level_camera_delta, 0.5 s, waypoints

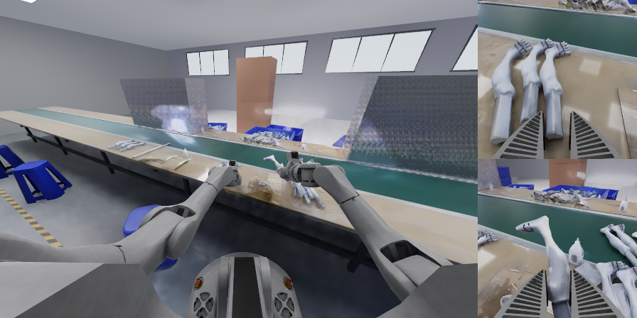R 250 460 735, -3 50 87, 100 0 3, 34. L -31 565 785, 3 63 78, 100 0 -3, 37. Base. Camera 583, 0 46 89, 100 0 0

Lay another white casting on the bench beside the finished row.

R500500500500500500466 L501500507500500500463 B500500500
